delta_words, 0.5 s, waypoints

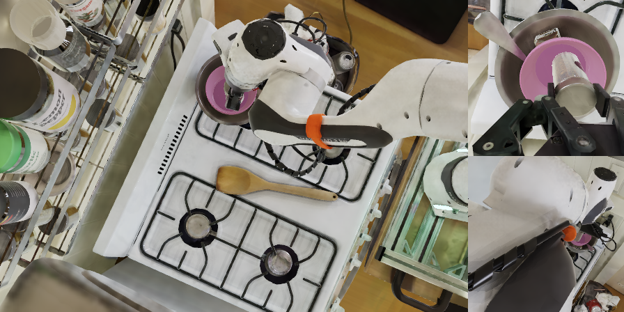R 10 1190 220, -14 99 -5, -23 -8 -97, 46. Camera 1360, 1 100 6, 100 -1 0

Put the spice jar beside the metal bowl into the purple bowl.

R left 8 down 5 away 7 tipaway 1 tipleft 1 close 39
